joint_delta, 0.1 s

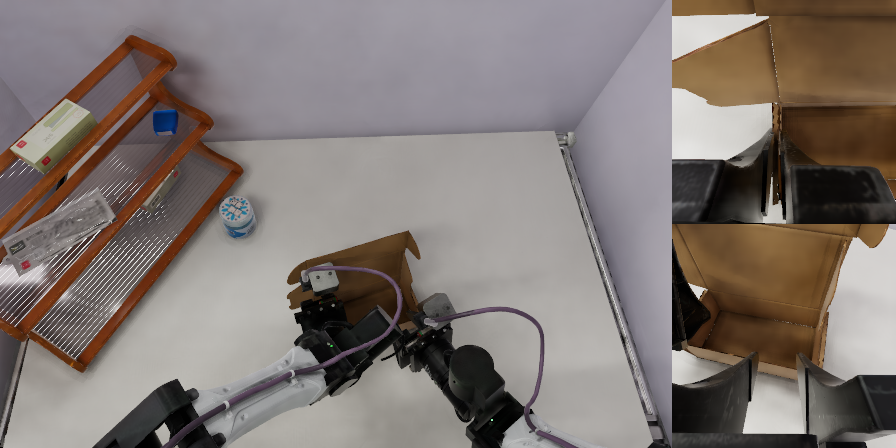R joints 34 80 14 49 5 1, 299 -118 82, 84 47 -27, 49 -87 0, 43. L joints -55 114 73 -28 -47 -61, 317 22 44, 74 21 -64, 27 -96 0, 8. Camera 58 13 918, 46 -3 -89, -4 -100 1

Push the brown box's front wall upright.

R496526515525485498501 L497499499495507502492
